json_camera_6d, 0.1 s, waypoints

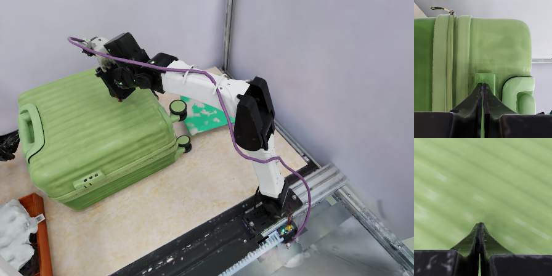R -291 -140 685, -78 -5 62, 47 -71 53, 0. L -630 -17 743, 11 -79 61, -1 -61 -79, 0. Camera 753, 0 -60 -80
{"right": {"position": [-0.291, -0.140, 0.685], "rotation": [-0.414, -0.704, -0.577, 0.466, -0.709, 0.530], "gripper": 0.000}, "left": {"position": [-0.630, -0.017, 0.743], "rotation": [-0.994, -0.079, 0.075, -0.011, -0.610, -0.792], "gripper": 0.000}}

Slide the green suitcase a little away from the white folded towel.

{"right": {"position": [-0.291, -0.140, 0.685], "rotation": [-0.406, -0.703, -0.584, 0.467, -0.709, 0.529], "gripper": 0.000}, "left": {"position": [-0.628, -0.017, 0.745], "rotation": [-0.994, -0.078, 0.075, -0.011, -0.615, -0.789], "gripper": 0.000}}
